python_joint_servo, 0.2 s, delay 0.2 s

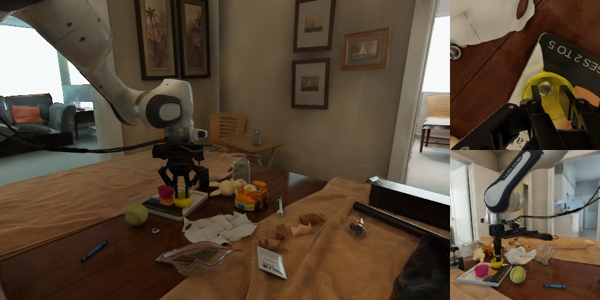R joints 34 36 -16 -101 12 135 -38, 621 221 60, -1 0 -100, -77 64 1, 28. Camera 207 -453 415, 64 72 -26, 75 -66 -1
arm.servo_j([0.592, 0.620, -0.281, -1.770, 0.218, 2.361, -0.665])
arm.gripper.move(0.028)

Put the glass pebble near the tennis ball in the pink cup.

arm.servo_j([0.591, 0.623, -0.280, -1.759, 0.218, 2.355, -0.665])
